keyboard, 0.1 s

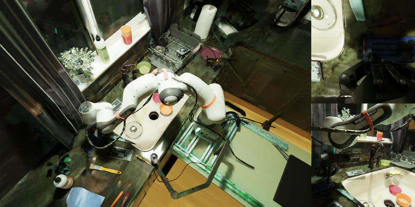R -403 1155 465, -9 100 -2, -54 -7 -84, 3. Camera 1182, 0 85 52, 100 0 0

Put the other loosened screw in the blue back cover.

> x3
